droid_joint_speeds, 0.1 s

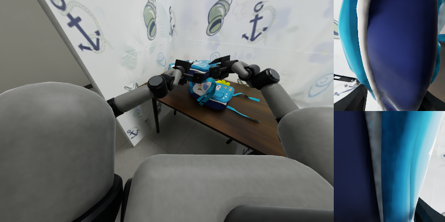R joints -11 49 10 -127 -24 -11 -52, 606 -181 206, 76 51 -40, 34 21 92, 50. L joints -37 42 -47 -136 -45 32 -33, 560 -44 211, 80 -54 -28, -23 15 -96, 48. Torso joints 442. Base. Camera 62 62 426, 69 0 -72, 1 -100 0

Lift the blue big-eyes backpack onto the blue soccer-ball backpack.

[0.11, 0.25, 0.41, 0.57, 0.45, -0.82, 0.03, 0.88, -0.26, -0.79, -0.69, 0.33, -0.61, 0.78, -0.22, 0.92, 0.000, 0.000, 0.000, 0.00]
